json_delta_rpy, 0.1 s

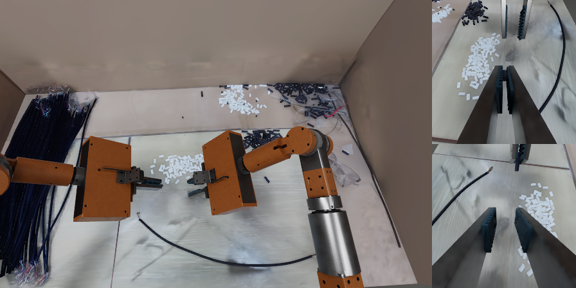R 522 13 71, -4 62 -78, 99 10 3, 23. L 529 108 82, 7 -71 -70, -100 -10 0, 4. Camera 379 -3 615, 43 -7 -90, -5 -100 5

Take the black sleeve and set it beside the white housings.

{"right": {"position": {"x": 1.0, "y": -1.3, "z": 0.4}, "rotation": {"roll": -0.6, "pitch": -0.3, "yaw": 0.5}, "grip": 0.27}, "left": {"position": {"x": 2.6, "y": 5.0, "z": -1.0}, "rotation": {"roll": 0.0, "pitch": 0.1, "yaw": 0.8}, "grip": 0.00}}
